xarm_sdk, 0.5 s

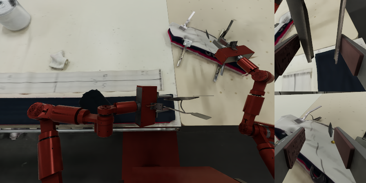R 743 -361 144, 92 22 -32, 22 -97 -5, 41. L 347 -11 185, 19 -85 -49, -91 3 -41, 55. Camera 234 136 716, 30 0 -95, 1 -100 0
right.set_servo_cartesian([742.9, -361.0, 143.6, -170.9, -71.1, 3.9])
right.set_gripper_position(375)
left.set_servo_cartesian([346.7, -11.5, 185.1, -140.4, -50.1, -124.5])
left.set_gripper_position(493)

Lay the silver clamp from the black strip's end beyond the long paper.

right.set_servo_cartesian([742.9, -361.0, 143.6, -171.1, -71.1, 4.1])
right.set_gripper_position(377)
left.set_servo_cartesian([447.8, 14.8, 156.9, -149.4, -48.8, -104.2])
left.set_gripper_position(162)
